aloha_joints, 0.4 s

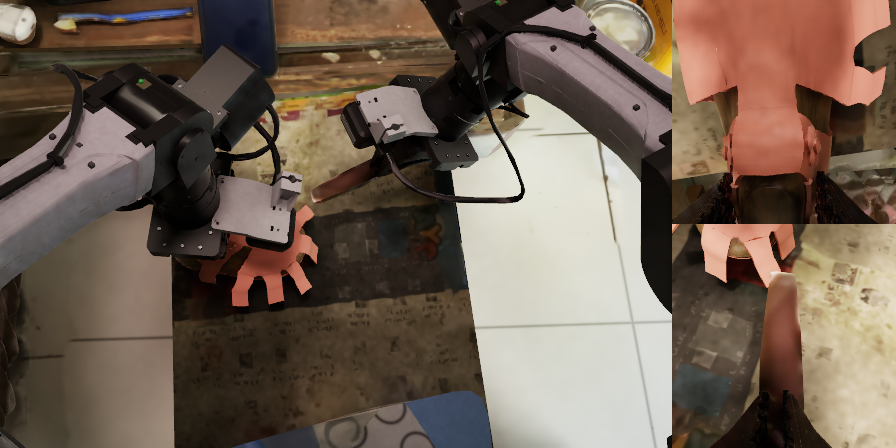R joints 28 124 95 -57 -40 -84, 326 -33 68, -25 59 -76, 92 39 0, 9. L joints -37 101 75 -66 0 58, 247 149 84, -3 2 -100, -100 8 3, 39. Camera 0 -3 860, 31 2 -95, 0 -100 -2
[-0.639, 1.756, 1.303, -1.151, -0.001, 1.005, 0.42, 0.484, 2.170, 1.657, -0.988, -0.698, -1.475, 0.10]

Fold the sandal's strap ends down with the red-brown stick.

[-0.688, 1.754, 1.318, -1.143, -0.002, 0.851, 0.00, 0.542, 2.175, 1.648, -0.986, -0.673, -1.479, 0.00]
